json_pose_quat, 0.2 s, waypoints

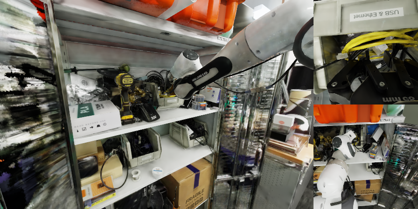R 867 8 431, 81 -15 -56, 18 98 0, 38. Camera 166 448 529, 86 -46 -22, -47 -88 1
{"arm": {"position": [0.867, 0.008, 0.431], "rotation": [0.465, 0.080, 0.881, -0.043], "gripper": 0.038}}

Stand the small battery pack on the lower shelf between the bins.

{"arm": {"position": [0.823, -0.001, 0.471], "rotation": [0.465, 0.077, 0.881, -0.045], "gripper": 0.037}}
